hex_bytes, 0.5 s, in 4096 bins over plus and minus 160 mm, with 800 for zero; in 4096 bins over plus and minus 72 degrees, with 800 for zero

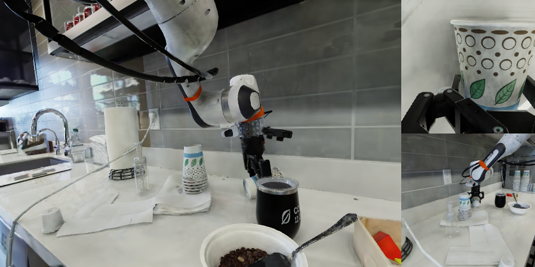R 172 237 606, 11 99 2, 16 0 -99, 73. Camera 268, -1 9 100, 100 6 0

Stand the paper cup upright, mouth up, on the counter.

8387FE7B980080080020C
